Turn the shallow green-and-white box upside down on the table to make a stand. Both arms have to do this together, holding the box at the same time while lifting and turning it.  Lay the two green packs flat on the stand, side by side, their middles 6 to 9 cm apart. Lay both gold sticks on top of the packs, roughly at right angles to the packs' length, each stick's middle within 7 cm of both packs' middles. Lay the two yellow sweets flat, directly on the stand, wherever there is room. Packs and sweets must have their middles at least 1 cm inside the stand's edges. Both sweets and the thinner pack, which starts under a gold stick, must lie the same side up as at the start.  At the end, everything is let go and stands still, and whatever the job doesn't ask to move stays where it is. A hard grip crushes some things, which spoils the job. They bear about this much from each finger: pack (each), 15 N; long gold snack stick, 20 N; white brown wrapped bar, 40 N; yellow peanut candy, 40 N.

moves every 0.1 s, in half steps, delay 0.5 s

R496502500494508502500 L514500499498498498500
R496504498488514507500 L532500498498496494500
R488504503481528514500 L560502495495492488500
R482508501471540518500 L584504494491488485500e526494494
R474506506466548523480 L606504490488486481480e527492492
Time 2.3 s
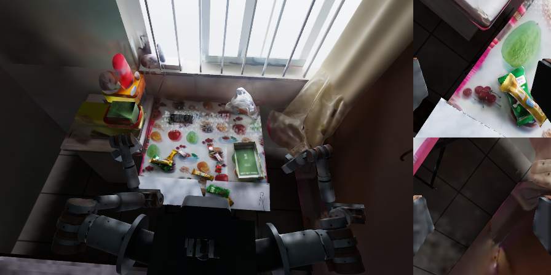C558 R620783379504596529582480554072e649758305 L394781398501596530581482556072e419764326

R471506508460558527480e457482562 L619506489486484479480
R467504509458560529493e464478555 L627506488486484477493
R470502506458558529500 L629504488486484477500e499506492
R469502508460558529500 L623504486486484479500e490510495
R469502508458558529500 L621506487486484479500
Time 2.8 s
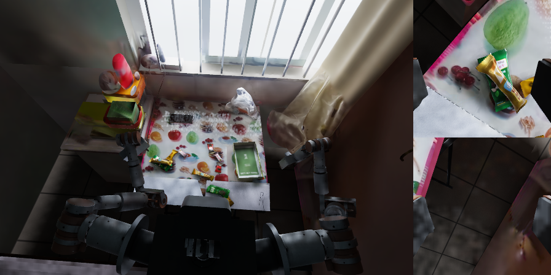C558 R617784380498599511595498532066e641758313 L408782397509597524573478564065e424762325

R468502506460558527500 L621504487486482479500
R466504507458560529500e487490517 L627502486486484477500e494506498
R468506506458560531500e495496508 L623502486486484477500e490506501
R475508508458558529500 L621502485486484477500
R471512508458558529500 L625498484486484477500
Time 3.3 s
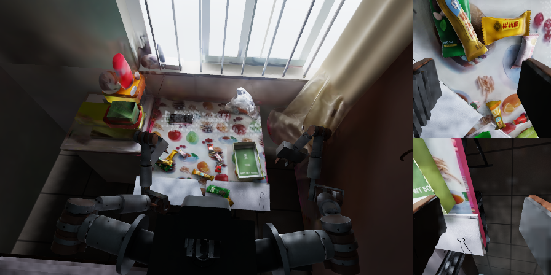C558 R609786382469593482592525471054e629753327 L441784393526596512555475580052e428761323

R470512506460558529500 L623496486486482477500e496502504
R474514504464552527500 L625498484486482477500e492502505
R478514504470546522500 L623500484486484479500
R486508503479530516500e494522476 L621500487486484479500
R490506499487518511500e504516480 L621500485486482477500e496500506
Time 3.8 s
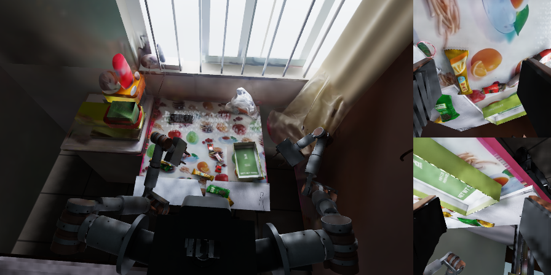C558 R600787385434571477551521417054e623752331 L474785390544589505533478592052e429762323

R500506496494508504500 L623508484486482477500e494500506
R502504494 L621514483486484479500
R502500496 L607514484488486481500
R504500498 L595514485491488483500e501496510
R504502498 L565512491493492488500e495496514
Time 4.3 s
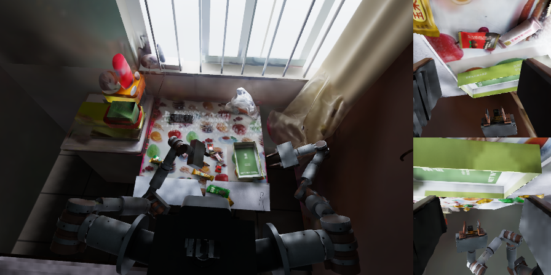C558 R594790388415551492510502401054e617757327 L507785387562578503511488599052e430761323

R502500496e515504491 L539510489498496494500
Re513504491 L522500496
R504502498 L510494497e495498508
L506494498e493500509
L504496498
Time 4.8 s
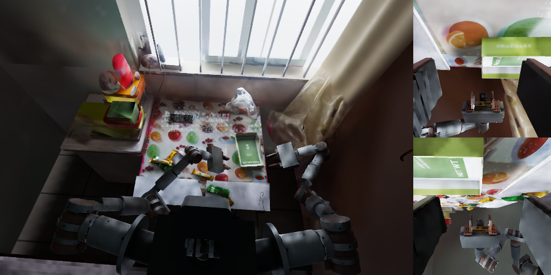C558 R594790387414550493508500400054e617758326 L534791384574567504494500600052e430761324

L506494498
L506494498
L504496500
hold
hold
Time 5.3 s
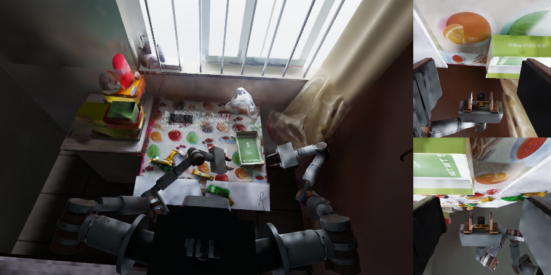C558 R594790387414550493508500400054e619759325 L538791384575565505492501600052e429760325

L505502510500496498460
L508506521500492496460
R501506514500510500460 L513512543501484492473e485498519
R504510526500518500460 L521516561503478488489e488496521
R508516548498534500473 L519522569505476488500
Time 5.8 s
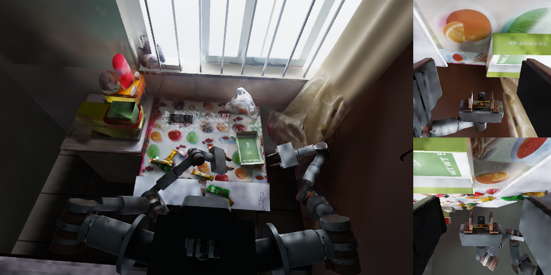C558 R594790387414550494508501400054e619759325 L538791383576565505492501600052e429760326

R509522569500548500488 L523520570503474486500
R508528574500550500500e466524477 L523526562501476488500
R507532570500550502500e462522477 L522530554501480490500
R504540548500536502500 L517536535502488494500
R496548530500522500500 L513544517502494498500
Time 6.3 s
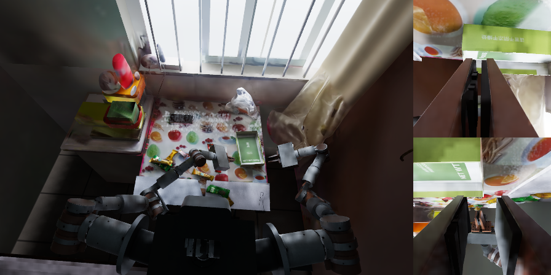C558 R595792392414550503497500400013e618760324 L542793394579559517479500598002e429759328

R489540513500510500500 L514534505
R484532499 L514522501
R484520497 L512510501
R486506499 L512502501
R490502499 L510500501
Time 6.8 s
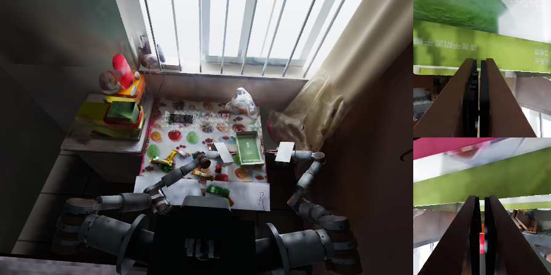C558 R597800409422550537457501410003e609764320 L547802408580551533461501592002e433755330

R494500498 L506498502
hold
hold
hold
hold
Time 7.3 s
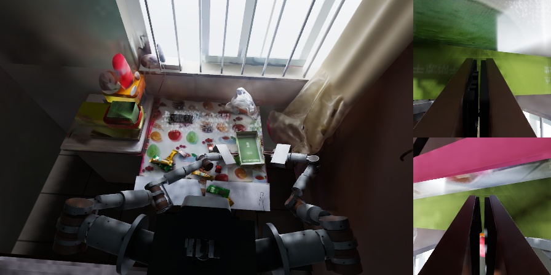C558 R594806410423550539454500411003e606765318 L550806409579550534461501592002e435751334

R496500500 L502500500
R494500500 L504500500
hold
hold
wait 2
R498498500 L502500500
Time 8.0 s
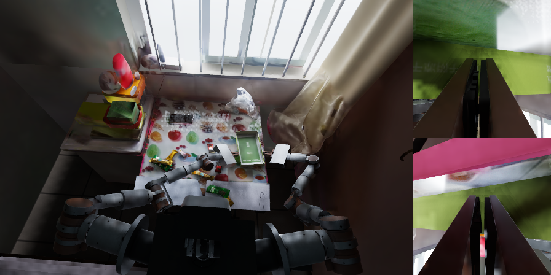C558 R593806410423550540454501411003e605766318 L551806409579550534461501592002e435750335

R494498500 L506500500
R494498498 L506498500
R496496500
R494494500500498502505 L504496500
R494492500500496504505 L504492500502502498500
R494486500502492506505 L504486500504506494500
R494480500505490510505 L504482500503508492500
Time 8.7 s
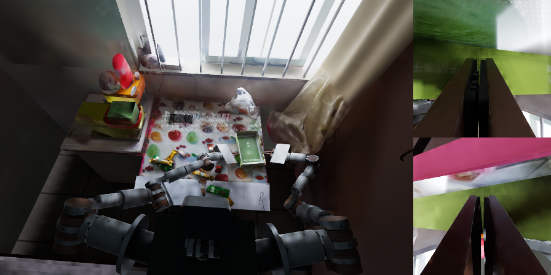C558 R594806410424551540454501411002e605766318 L552806409579551534460501592001e436750336

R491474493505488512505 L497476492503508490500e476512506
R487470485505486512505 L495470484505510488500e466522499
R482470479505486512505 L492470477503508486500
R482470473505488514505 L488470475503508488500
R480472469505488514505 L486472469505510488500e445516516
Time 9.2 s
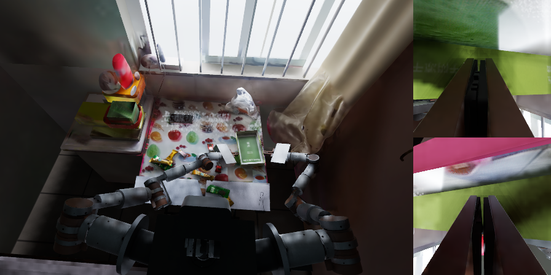C558 R593804410421548538457500410001e607765319 L551806409581549532462501593001e433750338

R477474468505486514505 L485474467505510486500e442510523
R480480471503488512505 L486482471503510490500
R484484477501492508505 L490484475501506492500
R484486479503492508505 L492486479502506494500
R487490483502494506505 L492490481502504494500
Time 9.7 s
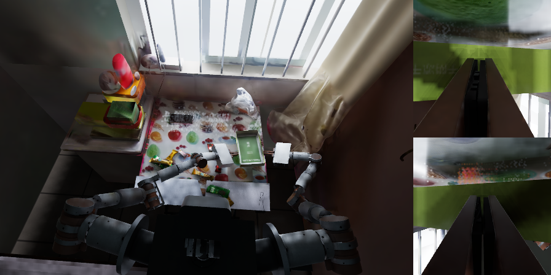C558 R590796405412537530468500405001e609763321 L549798405589538527470501595001e424754339

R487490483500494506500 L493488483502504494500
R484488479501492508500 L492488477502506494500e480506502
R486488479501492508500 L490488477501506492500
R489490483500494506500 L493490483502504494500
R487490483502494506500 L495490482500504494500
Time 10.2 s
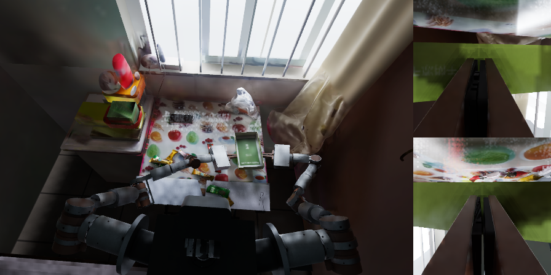C558 R586791399407528523476500403002e608764320 L546793399593529522477501597001e413757342

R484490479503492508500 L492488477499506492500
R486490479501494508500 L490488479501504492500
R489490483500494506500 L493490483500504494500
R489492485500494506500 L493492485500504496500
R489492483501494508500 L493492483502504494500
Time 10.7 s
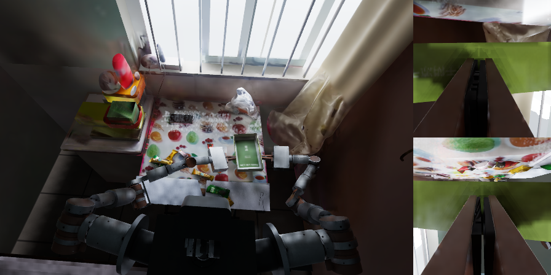C558 R583788394404523517482500402002e608765319 L544790394596522518481500598001e409759340

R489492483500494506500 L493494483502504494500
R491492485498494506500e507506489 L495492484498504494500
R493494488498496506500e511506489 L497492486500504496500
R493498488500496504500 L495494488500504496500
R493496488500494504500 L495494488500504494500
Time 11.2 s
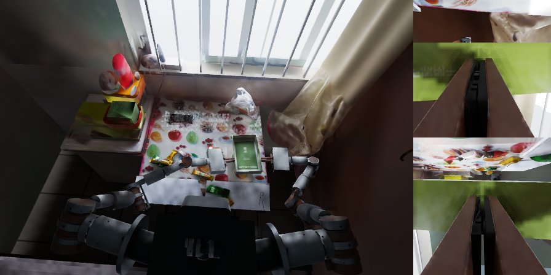C558 R580786389402516512488501401002e607765318 L541787389598517514485500599001e406763336

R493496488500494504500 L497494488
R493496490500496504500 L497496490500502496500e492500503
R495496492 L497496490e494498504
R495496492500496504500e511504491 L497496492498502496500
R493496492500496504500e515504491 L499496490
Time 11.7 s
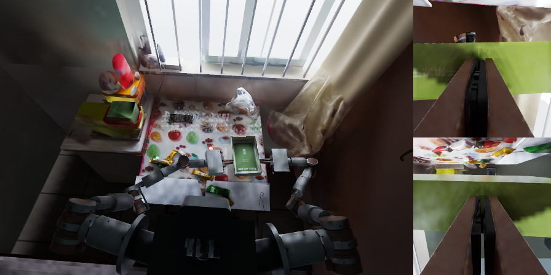C558 R578784385401511507493500400002e608766317 L539785386599512511489500599001e405765333

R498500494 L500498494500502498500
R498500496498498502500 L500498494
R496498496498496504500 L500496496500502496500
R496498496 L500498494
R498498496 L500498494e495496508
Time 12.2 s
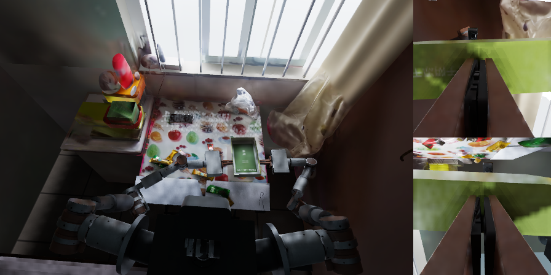C558 R577783383400508504496501400002e609766316 L538784384599509509491501600001e404766331

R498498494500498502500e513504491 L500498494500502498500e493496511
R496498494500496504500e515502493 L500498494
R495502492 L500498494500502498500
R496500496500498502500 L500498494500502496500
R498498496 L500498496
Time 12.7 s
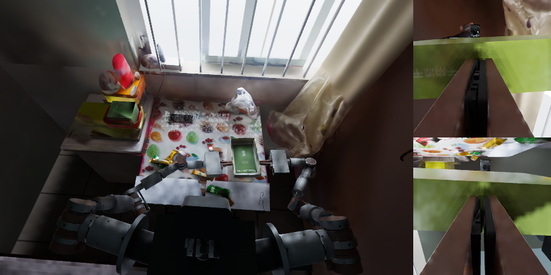C558 R577782382400506502498499400002e610766316 L537783382600506508492501600001e404767330

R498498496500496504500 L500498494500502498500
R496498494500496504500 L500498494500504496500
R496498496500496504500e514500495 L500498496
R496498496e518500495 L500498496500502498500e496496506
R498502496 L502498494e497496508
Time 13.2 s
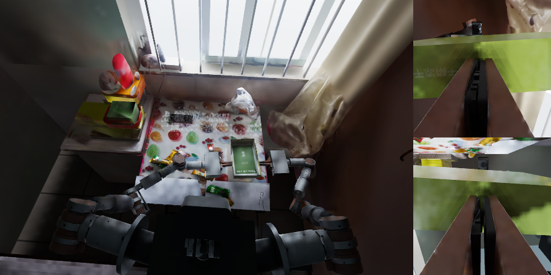C558 R576782381400504500500500400002e612767315 L537783381600504506494501600001e404767330

hold
L502500498
hold
hold
hold
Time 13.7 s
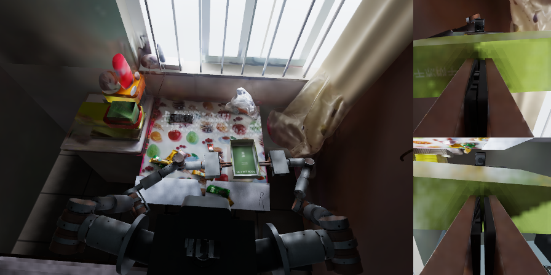C558 R576781380400501497503500400002e614766315 L536783380600502504496501600001e404767330

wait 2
R500500498524500500500 L502500500524500500500
R500500500548500502500 L502500498548500500500
R498500500572500502500 L502498498572500502500
R498500498591500503500 L502500500591500503500
R498502498600498502500 L502500498600500502500
R500502500604500502500 L502498498604500502500
R500500500602500502500 L504498498602500502500
R498500498604500502500 L504500498604500502500
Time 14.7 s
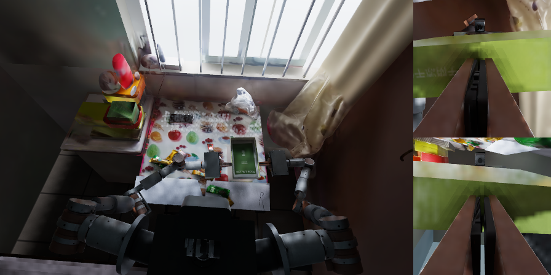C558 R576781380400501497503527404002e615766314 L536783380600501504497474596001e405767328

R498500498604500502500 L502500498605500504500
R498502498605498504500 L502500498603500504500
R500500498607498504500e515500493 L504498498604502502500
R500500500604500502500e513502491 L504498498604500502500
R498502498600500502500 L502500498600500502500
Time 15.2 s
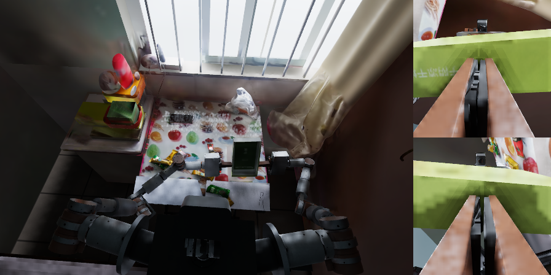C558 R576782380400502498502595470002e617767313 L536782380600501504500405530001e409769323

R498500498596500503500 L502500498596500503500
R498500498580500502500 L502500500579500504500
R498500498564500501500 L502500498564500503500e491498509
R500500500552500502500 L502498498552500500500e487498513
R500502500542498503500 L502500498542502501500
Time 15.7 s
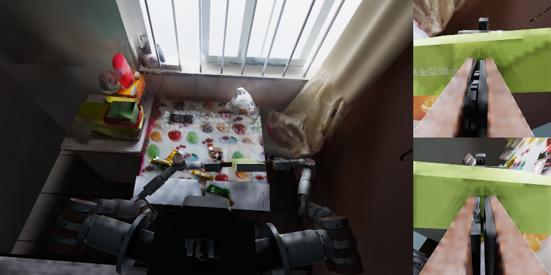C558 R576782380400501499500574567002e620767311 L536782380600500504503426433001e412769320

R498502504528500496500 L502502504529498506500
R501504508517504491500 L501504512517492511500
R501508510511504491500 L501508516511492511500e475498520
R501510516507506489500 L504510520507492512500e476492530
R501510516505506490500 L504510520505494512500
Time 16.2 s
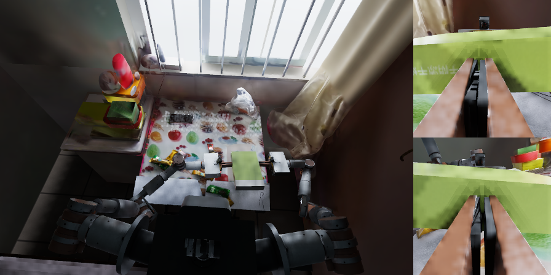C558 R576782380400500499499516599002e621768310 L536782379600500503503484401001e411769321

R501512514503504492500 L504510520503496508500
R501512516501506492500 L504510522501496508500
R501512518499506492500 L504510524499494508500e492486533
R501510518499506492500 L504510524501496508500e491484535
R499512514499506492500 L504512522501498508500
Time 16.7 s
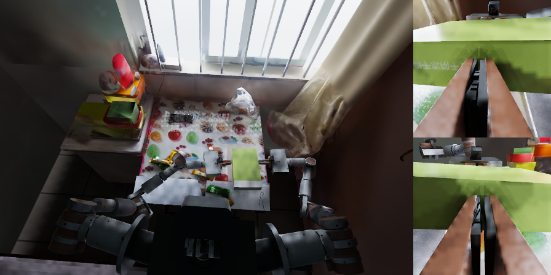C558 R576783384400508504504501600002e622768310 L536785384599510511511498401001e407769325

R499512514499506492500 L506510522499496508500
R501512516499506492500 L506510522499496508500
R499512516499506492500 L504512524499496508500
R499512514498506494500 L504510524498496506500
R499514514498506494500 L506510524500498506500
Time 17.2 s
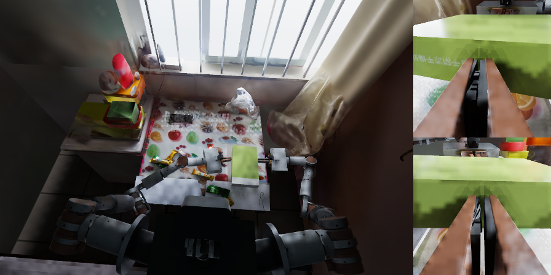C558 R577786388402516510510500599002e622768309 L536788392597517516516499401001e406766331

R499512512500504494500 L505508518498498506500e502482526
R499510512500504494500 L505508516498496506500e500482526
R499514514500506494500 L505514518501498508500
R499514516500506494500 L506516522499496508500
R499516516497506492500 L504514522498496506500
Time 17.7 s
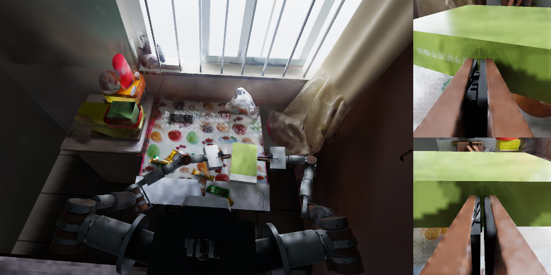C558 R578790393404523516517500599002e622768309 L537791398595524520520500402001e408763335

R499516514497506492500 L506514520498496506500
R497510510 L505508516498498506500
R497510510500502496500 L505510514500498506500
R499514510500504494500 L505512514498494506500
R499514510500504494500 L505514512498494506500e507486513
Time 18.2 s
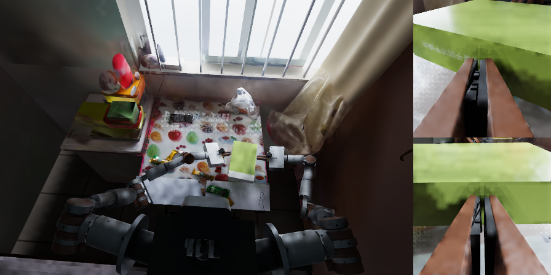C558 R578794396407530521522501598002e622768308 L537795404592531523524499403001e410759340

R499512508498504494500 L505512510500496504500e505484518
R497510508498502494500 L505512508498498504500
R497510508500502496500 L505510510498498504500
R498508506500502496500 L505506510500498504500
R496506504 L504504506500498504500
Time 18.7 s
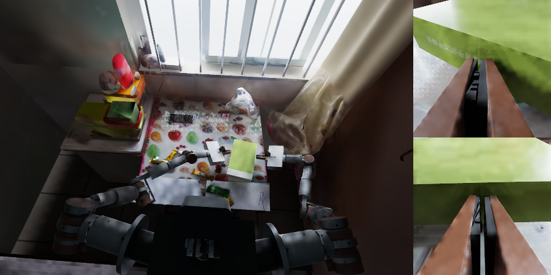C558 R579798400410536524526500597002e621768309 L538799409589537527529499404001e413756342

R496506504500502498500 L504506502498496504500
R498508502 L504508500
R496508500498500496500 L504510500498498502500e504498502
R496506502 L504508500498496504500
R498506502 L504506500
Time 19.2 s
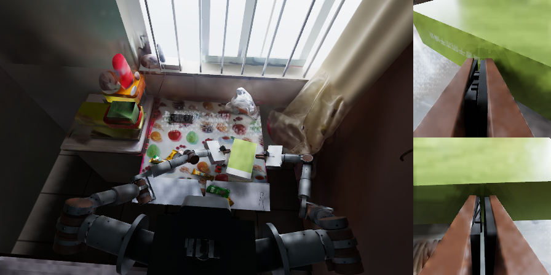C558 R579801402412540526529501596002e621768309 L538802412587541529532500405001e415754345

R498506500500500498500 L504504498500498502500
R496504500 L504504498
R498504502500500498500 L504504500500498502500e502498502
R498504502 L504504500
R496504500 L504502498500498502500
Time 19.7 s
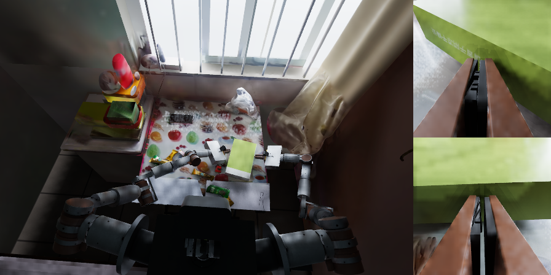C558 R579803403414543526530501595002e621768309 L538804413584544531535499406001e417754343

R498504500500500498500 L504502498
L504502498e498496504
R496502500 L504502498500498502500
R496504500 L504502498
R498504500500500498500 L504502496500498500500e502500500
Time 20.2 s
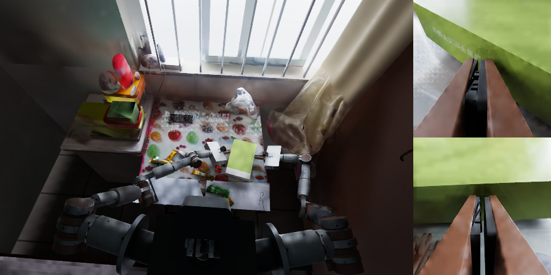C558 R579805403415545527530501595002e621768309 L538806414582546533538499407001e418754342

R496502500 L504504496
R496502498 L504504496500498502500
R498504498500500498500 L504502498
R498504500 L504504496498498500500
L504502496
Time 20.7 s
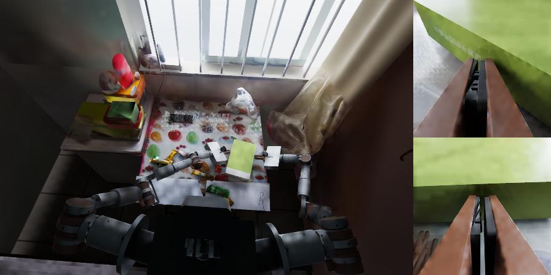C558 R579806403415546527531501595002e621768309 L538807414581547535540499408001e419755341

R496498500 L504498496e498496506
R496498500 L504498498e497496508
L504500498
L502498498
L502498498
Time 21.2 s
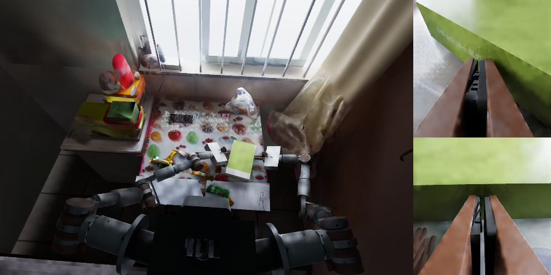C558 R579807403416548527531501595002e621768309 L538808414579549536542499409001e420756340

L504498498
L504498496
L504498496
L504500498
L504500498
L504498498
L504498498
R502496498 L500496498
